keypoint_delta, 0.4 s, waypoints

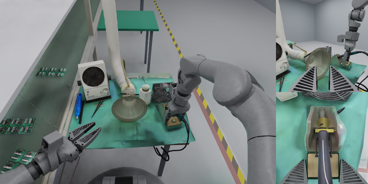R 212 780 617, -1 99 12, 97 -2 25, 78. L -156 624 448, 63 14 77, 77 0 -63, 29. Camera 816, 2 68 73, 100 -3 0

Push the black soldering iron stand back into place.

R498499502503499504494500501 L500500500504500497497500503
